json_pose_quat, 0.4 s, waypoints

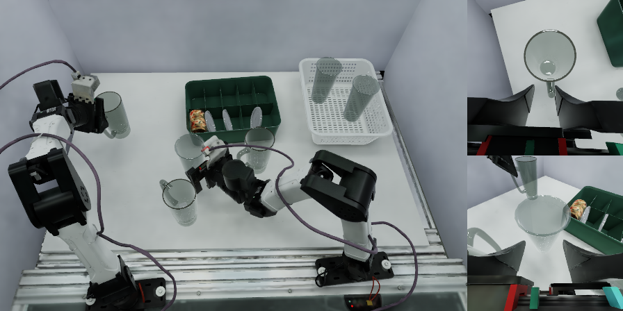R 324 89 101, 78 61 -16, 62 -79 2, 87. L 493 386 131, 71 -27 -64, -35 -94 1, 46. Camera -181 50 928, 53 -7 -84, -12 -99 1
{"right": {"position": [0.324, 0.089, 0.101], "rotation": [0.205, -0.718, -0.255, -0.614], "gripper": 0.087}, "left": {"position": [0.493, 0.386, 0.131], "rotation": [0.078, 0.892, -0.162, 0.415], "gripper": 0.046}}

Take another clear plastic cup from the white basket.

{"right": {"position": [0.296, 0.046, 0.138], "rotation": [0.173, -0.730, -0.220, -0.623]}, "left": {"position": [0.443, 0.374, 0.174], "rotation": [0.099, 0.879, -0.208, 0.417]}}
